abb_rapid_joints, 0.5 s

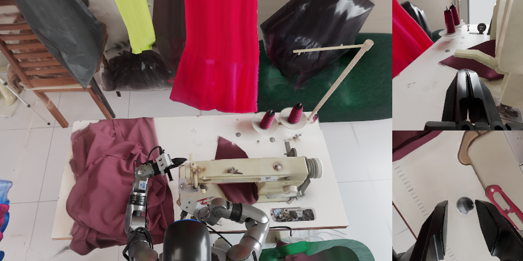R joints -53 -35 52 -26 95 71 -45, 188 -6 19, 19 37 -91, 88 -47 0, 31. L joints -52 30 -12 29 -20 7 -60, 378 28 135, 33 -93 -17, -94 -32 -9, 0. Camera 19 -19 1122, 44 -1 -90, -4 -100 -1
T_ROB_R: MoveAbsJ [-53.2,-34.6,52.4,-25.8,95.4,71.5,-45.4], vmax, fine, tool0;
T_ROB_R: g_MoveTo 31.2;
T_ROB_L: MoveAbsJ [-51.9,30.5,-11.8,28.6,-20.4,7.1,-60.0], vmax, fine, tool0;
T_ROB_L: g_MoveTo 0.0;

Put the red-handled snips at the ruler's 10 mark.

T_ROB_R: MoveAbsJ [-47.9,-56.2,55.5,-40.7,54.0,54.0,-0.7], vmax, fine, tool0;
T_ROB_R: g_MoveTo 32.5;
